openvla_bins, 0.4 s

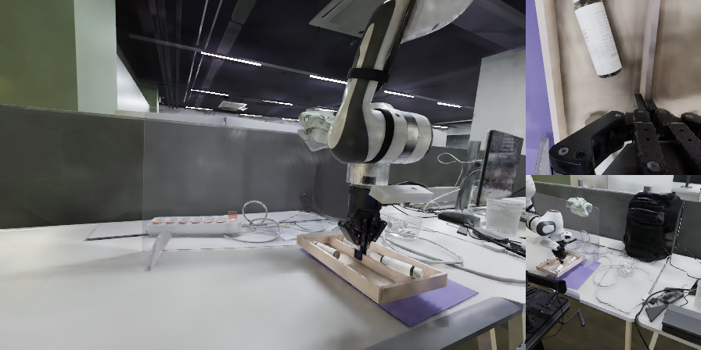R 234 190 518, -4 100 8, -94 -1 -34, 5. Camera 290, 5 -99 -10

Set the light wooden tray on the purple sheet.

127 141 130 129 128 128 1
